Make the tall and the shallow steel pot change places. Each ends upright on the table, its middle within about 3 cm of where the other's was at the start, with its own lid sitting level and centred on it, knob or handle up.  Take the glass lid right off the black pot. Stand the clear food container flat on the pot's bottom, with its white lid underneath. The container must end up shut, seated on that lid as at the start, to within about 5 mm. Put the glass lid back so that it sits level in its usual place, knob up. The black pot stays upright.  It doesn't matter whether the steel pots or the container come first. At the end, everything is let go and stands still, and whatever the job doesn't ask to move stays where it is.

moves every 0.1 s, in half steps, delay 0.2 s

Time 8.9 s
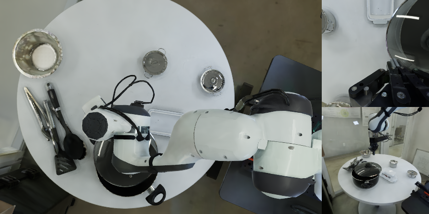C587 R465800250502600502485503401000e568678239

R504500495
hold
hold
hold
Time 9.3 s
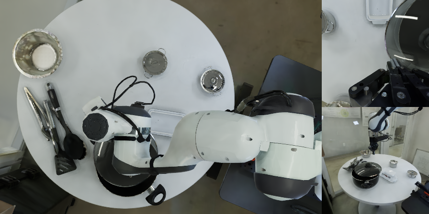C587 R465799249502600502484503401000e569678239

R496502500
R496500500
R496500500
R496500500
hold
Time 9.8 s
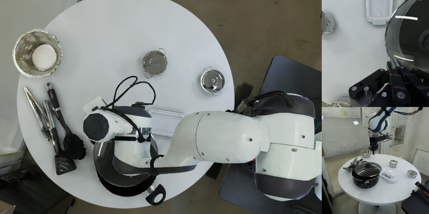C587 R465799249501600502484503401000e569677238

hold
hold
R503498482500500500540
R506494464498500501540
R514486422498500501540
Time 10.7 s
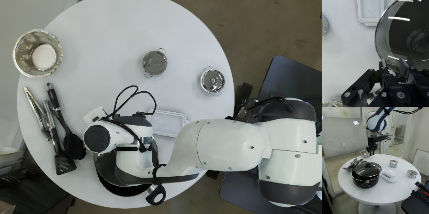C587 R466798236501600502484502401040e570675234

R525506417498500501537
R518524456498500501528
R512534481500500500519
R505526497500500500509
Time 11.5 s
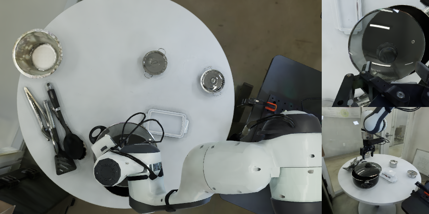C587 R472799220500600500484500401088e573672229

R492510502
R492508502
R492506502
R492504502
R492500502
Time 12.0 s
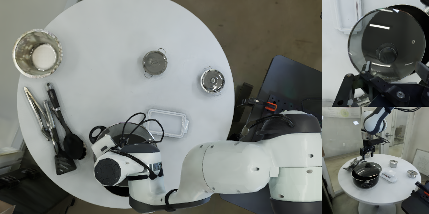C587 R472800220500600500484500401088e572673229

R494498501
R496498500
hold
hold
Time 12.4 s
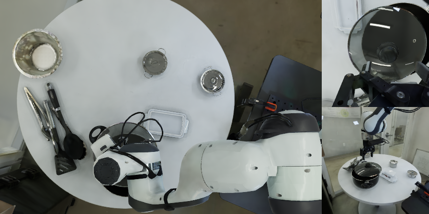C587 R470800220499600500485500401088e572673229

hold
hold
hold
R503514501500500500484
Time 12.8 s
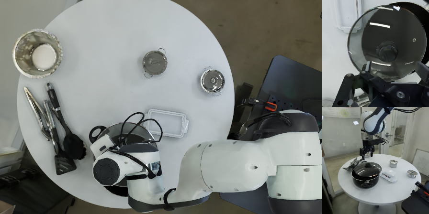C587 R470800220499600501485500401087e572674230

R505530501499500498484
R505546501499500498487
R504558502
R501564502
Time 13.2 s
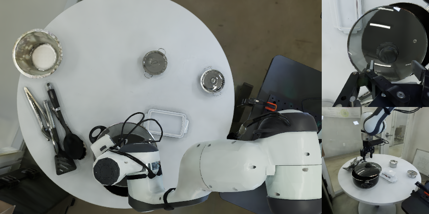C587 R471803220501600500485500401071e571675230

R498566501
R497556502
R495546503
R494526506
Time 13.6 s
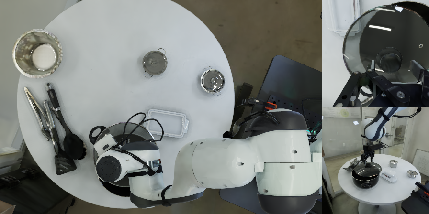C587 R472812219501600500485500401071e567678230

R492512507
R491502508
R493498509
R493498509
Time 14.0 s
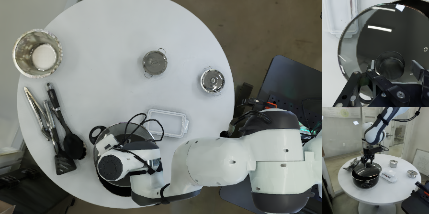C587 R472816219501600499485499401071e565680231

R495500508
R497500507
hold
hold
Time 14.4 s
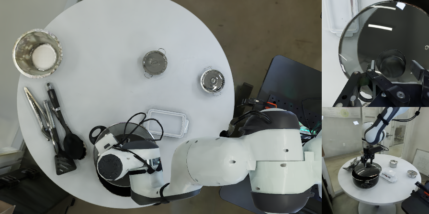C587 R471815220500600500484500401071e565680231

hold
R502500496502498499460
R503500498502500499460
R503500501500500500460
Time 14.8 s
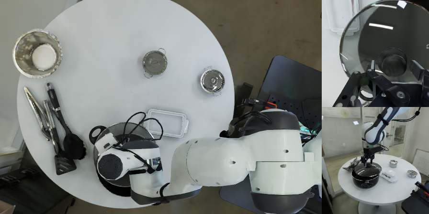C587 R471815220500600500485500401064e565680230

R503500501500500500460
R503500501500500500460
R503500501500500500460
R503500501500500500460
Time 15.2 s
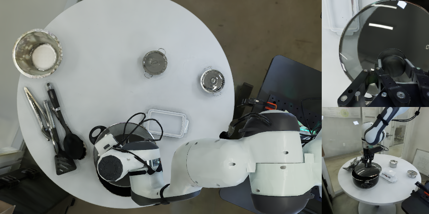C587 R471815220500600500485500401047e565680230

R503500501500500500460
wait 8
R503484501
R503470501
R501442509
R498414515
R488404542
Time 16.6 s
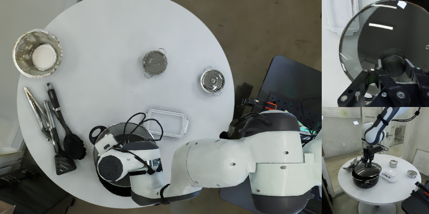C587 R471815220500600501485500401047e566680230

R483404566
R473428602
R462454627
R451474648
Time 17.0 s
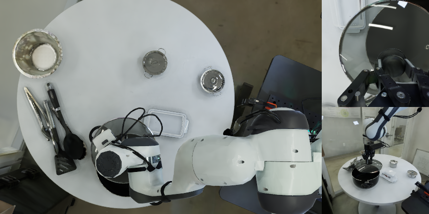C587 R469806231499600502484502401046e568677233

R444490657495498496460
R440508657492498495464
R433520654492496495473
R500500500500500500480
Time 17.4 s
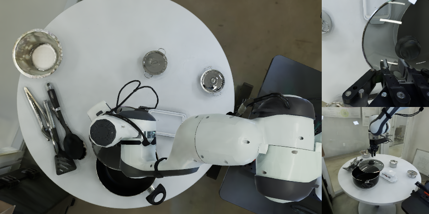C587 R465803254498600504483504401020e568678239

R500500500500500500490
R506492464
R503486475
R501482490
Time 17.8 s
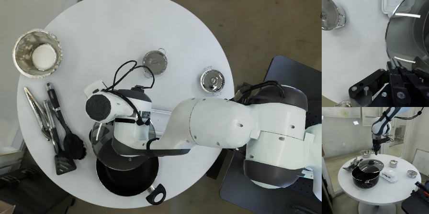C587 R463806262499600505484505401000e566682243

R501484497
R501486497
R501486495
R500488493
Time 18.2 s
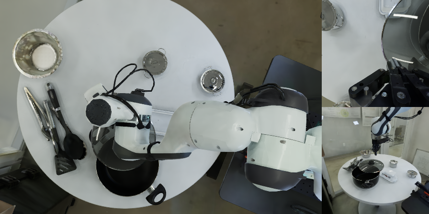C587 R463805261499600505484505401000e566681242

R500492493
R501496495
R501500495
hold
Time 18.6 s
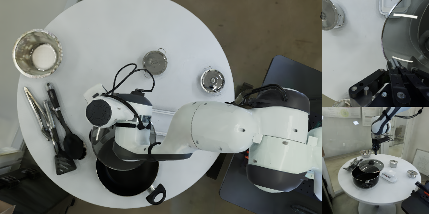C587 R463803261498600506484505401000e567681242

hold
hold
hold
hold
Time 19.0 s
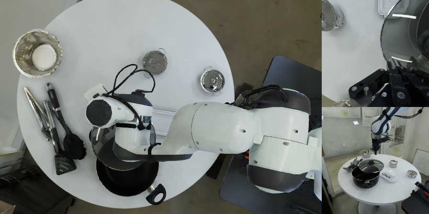C587 R464804260498600505483505402000e567680241

R502494485499498498540
R505490469499498498540
R512476435496498498540
R521464406495498496540
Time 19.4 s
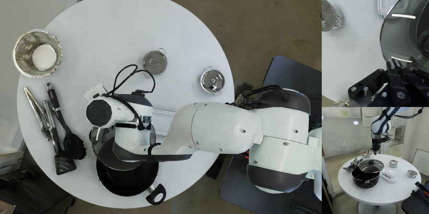C587 R463803258498600504484504401017e567679240

R529456389495498496540
R534452385494498494540
R533472403495498496540
R531492423495500496537
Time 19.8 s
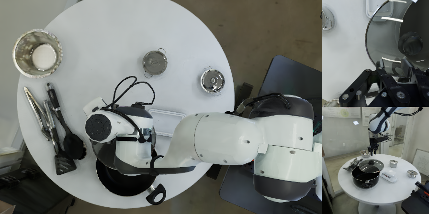C587 R465799245499600502485502401050e569677237

R524512455498502497528
R515526479498502497519
R508520493499502498509
R499514498
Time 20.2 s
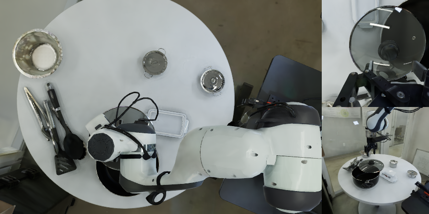C587 R469799235501600501486501401087e571674233

R493508500
R490506499
R490506499
R490506499
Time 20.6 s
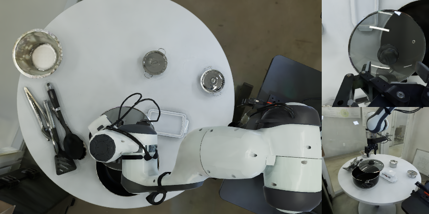C587 R470799235502600501486501401087e571674233

R490506499
R491506501
R493506500
R494506501
R494502501
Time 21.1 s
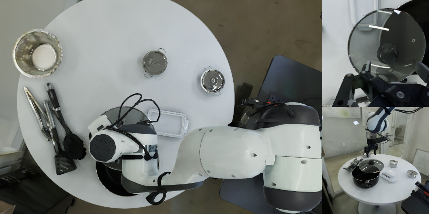C587 R469800235501600500485501401087e571674234

R495500503
R495498503
R497498502
hold
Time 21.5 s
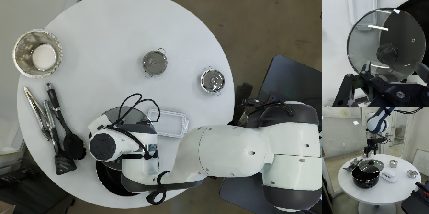C587 R469800235501600500485500401087e571675234

hold
hold
hold
hold
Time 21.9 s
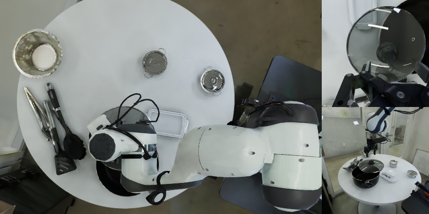C587 R468800235500600500485500401087e571675234

hold
hold
R503514501500500500484
R504528502500500500484
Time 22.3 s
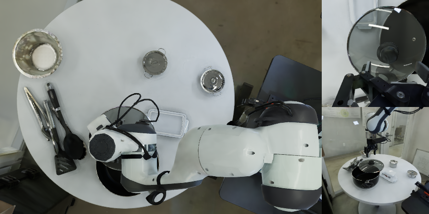C587 R468800235500600500486501401087e570675234

R504546502500500500487
R502558503
R499564503
R498566504
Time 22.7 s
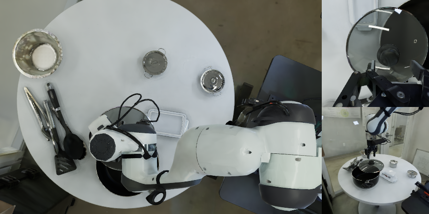C587 R469806235502600500486501401071e568677234

R496554505
R495544508
R493526509
R493512509
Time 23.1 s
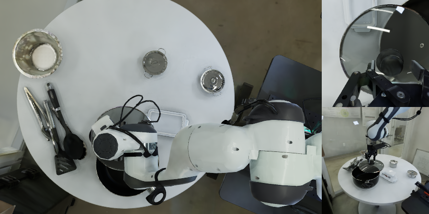C587 R470815234502600500486500401071e565681235

R492502507
R493498509
R495498508
R497500507
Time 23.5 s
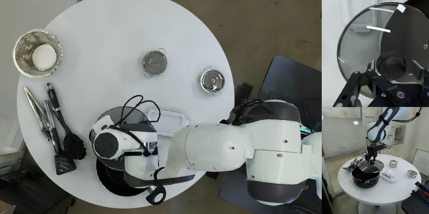C587 R469815235502600500486500401071e565682235

R499500505
hold
hold
hold
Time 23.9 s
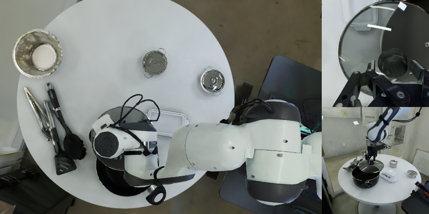C587 R469815236501600500485500401071e565682235

R502502496500500500460
R503502498500500500460
R503502498500500500460
R504500500500500500460
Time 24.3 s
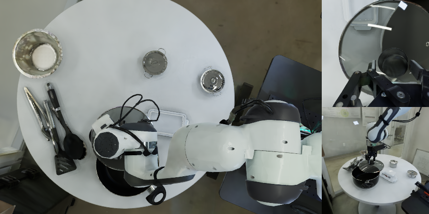C587 R469816235500600501486501401054e564682235

R503500501500500500460
R503500501500500500460
R503500501500500500460
R503500501500500500460
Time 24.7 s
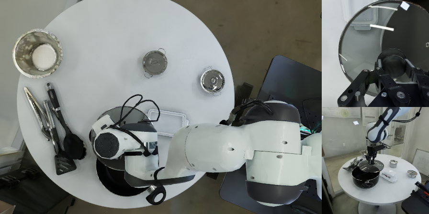C587 R469816235500600501486501401047e564682235

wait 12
R503492501
R503484501
R503478501
R500474500
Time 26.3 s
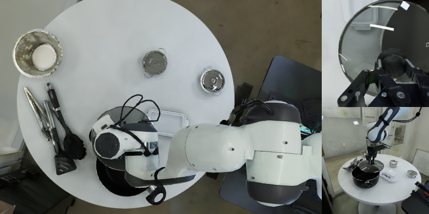C587 R469816235500600501486501401047e565682235

R499474498
R496474498
R496474498
R495474499
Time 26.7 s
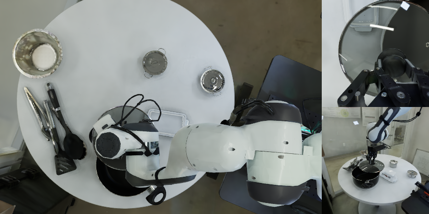C587 R470816236500600501486501401047e565681235

R495474499
R493474497
R493474497
R495474499
R496480498
R498488497
R499498494
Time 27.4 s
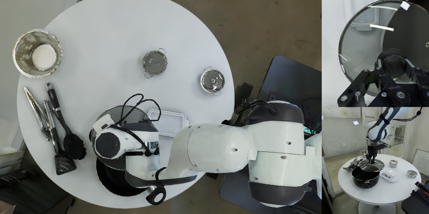C587 R469813236500600501486501401047e566680235

R499504494
R499506494
R498506497
R496506498
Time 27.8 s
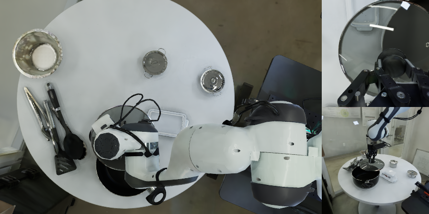C587 R469812236500600501486501401047e566679234

R497506499
R497506499
R496496500
R497484502
R490470515
R485458530
R477460556
R473468576
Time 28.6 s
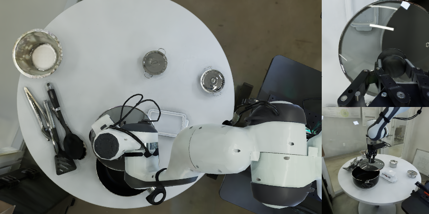C587 R468810237501600501485501401047e567679235

R468480598
R463490610
R456500617
R449508617
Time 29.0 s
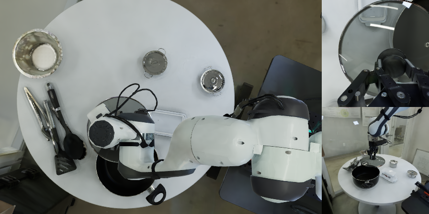C587 R466806250500600501485501401047e566681239

R446512616
R443512615
R442512614
R443512611
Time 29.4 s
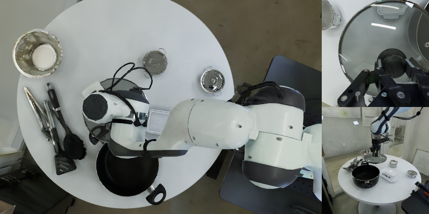C587 R461806265501600501485501401047e564685245

R446524597
R451536585
R459560564
R466576548
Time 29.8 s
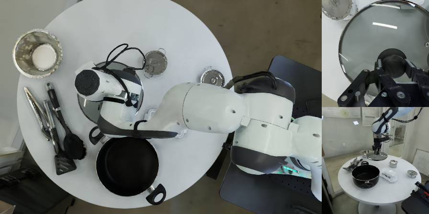C587 R456807279501600501485501401047e561693250

R474598530
R479610519
R480614517
R477614516
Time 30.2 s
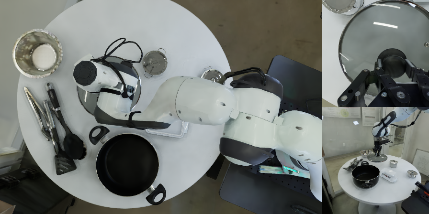C587 R455819283502600500485500401047e557702253

R478598518503498505490
R476584519503498505490
R476564519503498505490
R476552519504498507490
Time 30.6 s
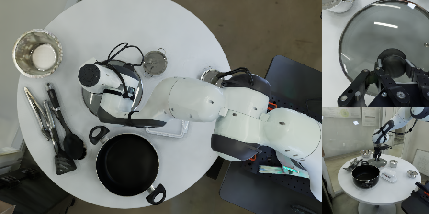C587 R455835283503600498485499401047e554713254

R478542518504498507490
R480538517506498506490
R482528517505498504490
R484520516505498504490
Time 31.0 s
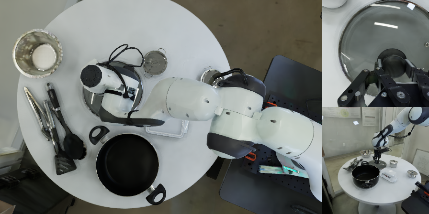C587 R454840283503600498485499401047e553717254

R484512516505498504490
R486508515505498504490
R488508514505498504490
R489508513505498504490
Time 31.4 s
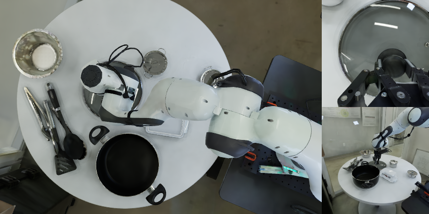C587 R453841284502600498485499401047e552719255

R490510511505498504540
R492508507504498502540
R495506503501500502540
R499506498500500500533
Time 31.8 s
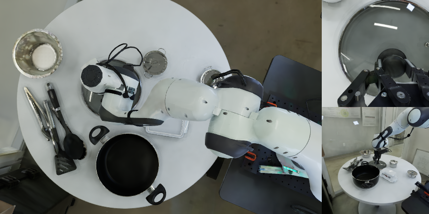C587 R452842285501600500485501401054e552720254

R505512497499500498524
R510514497499500498515
R508512498499500498505
R504506500
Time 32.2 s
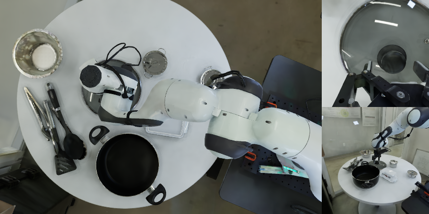C587 R451842285500600501486501401088e552721254

hold
hold
hold
hold
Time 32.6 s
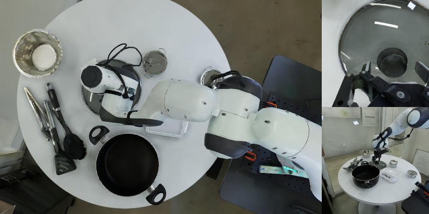C587 R451842285500600501486501401088e552720254

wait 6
R502480499
R502460499
R510420494
R521384488
R563380465
R604390440497500495500
R651422414496500493500
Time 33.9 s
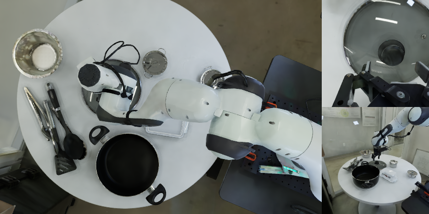C587 R451830285498600501486501401088e555710253

R680448395497502495500
R699466384
R709474378
R711472377
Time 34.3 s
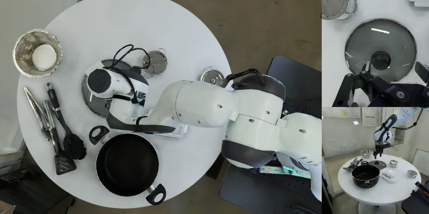C587 R468823274499600500487500401088e562691249

R705466380
R691468391
R674472401
R636498424
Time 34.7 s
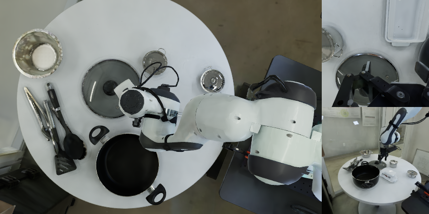C587 R491823260500600499486499401088e571678244

R602524441
R565534464
R539536479
R518524491
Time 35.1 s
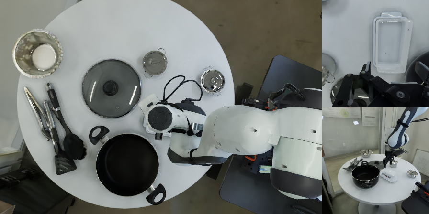C587 R507826251500600499485499401088e576671240

R509514495
R504508495
R503504493
R503502493
